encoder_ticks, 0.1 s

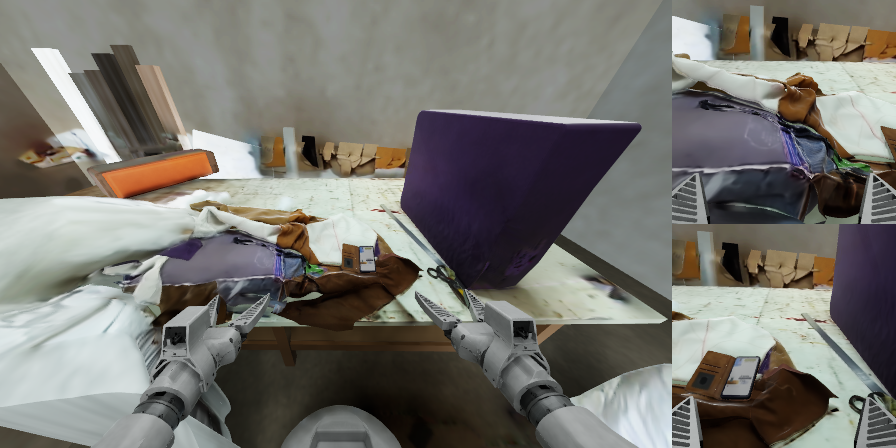R joints -127 3 9 -164 5 -17 7, 365 -255 282, 94 2 -34, 3 -100 1, 119. L joints 127 -5 -8 -163 -5 16 -5, 359 268 273, 94 3 -35, 3 -100 1, 119. Base. Camera 57 24 711, 83 0 -55, 0 -100 0
607,2077,2153,180,2110,1854,2125,119,3498,1996,1957,189,1986,2233,1989,119,0,0,2048

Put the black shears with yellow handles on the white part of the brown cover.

607,2077,2153,180,2110,1854,2125,119,3498,1996,1957,189,1986,2233,1989,119,10,-2,2047
